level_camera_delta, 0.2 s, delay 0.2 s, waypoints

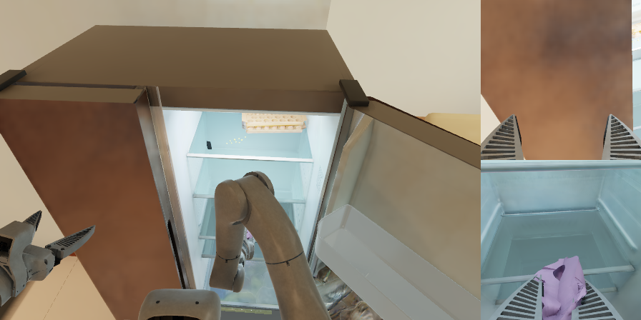R 17 961 699, 13 64 76, 98 1 -18, 39. L -425 567 454, 2 36 93, 96 26 -13, 119. Camera 851, 0 63 78, 100 0 0

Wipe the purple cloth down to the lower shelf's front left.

R531559519495515499461
